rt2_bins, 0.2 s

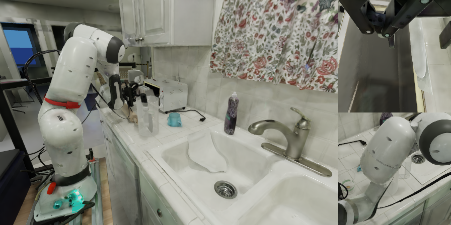R 465 524 372, 96 27 11, -11 -4 99, 68. Camera 123 -612 658, 41 83 -38, 89 -45 0

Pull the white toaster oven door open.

0 138 131 124 122 148 127 60
